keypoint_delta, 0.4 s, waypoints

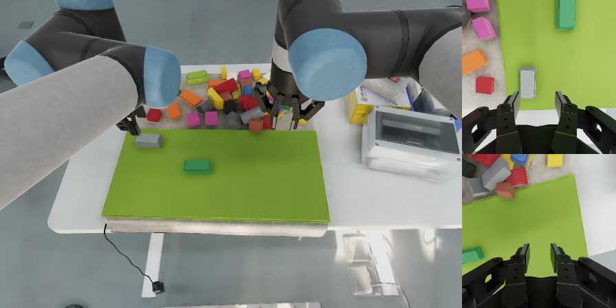R 95 463 401, 0 100 1, 96 0 -28, 28. L -229 504 446, -1 100 0, -6 0 -100, 46. Camera 625, -3 82 57, 100 3 0

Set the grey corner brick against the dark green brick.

R432544571524500487471500511 L501535519498500496502500504
